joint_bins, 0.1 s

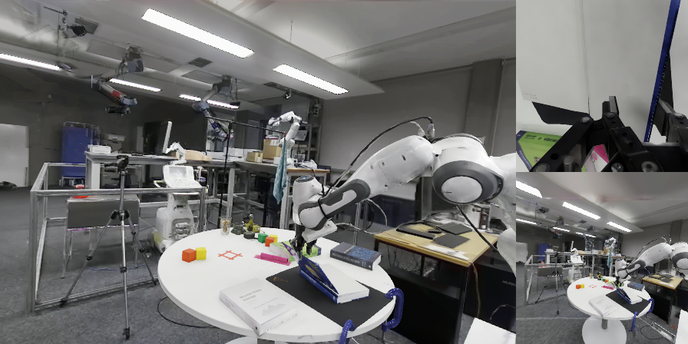R joints 55 42 -49 -101 14 133 21, 672 91 174, 13 -33 -94, 28 92 -28, 39. Camera 64 945 563, 74 -67 -7, -67 -74 8

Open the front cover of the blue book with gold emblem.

127 137 130 137 128 123 132 131
